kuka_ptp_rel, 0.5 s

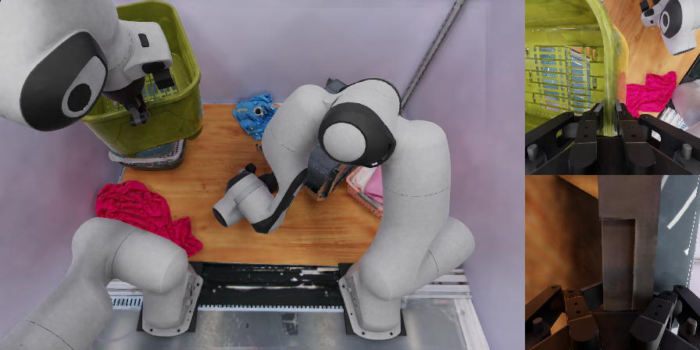R joints 26 34 36 -133 -80 85 31, 372 -69 85, 69 -67 -29, 21 -20 96, 7. L joints -19 -65 -3 -135 11 85 4, 232 260 535, 32 13 -94, -87 -35 -35, 9. Camera -161 10 953, 50 2 -86, 1 -100 -1

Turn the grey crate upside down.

R: PTP_REL {A1 -2.52, A2 -2.28, A3 1.54, A4 -1.62, A5 0.82, A6 4.16, A7 -1.39}
R: GRIP(47.1)
L: GRIP(0.0)
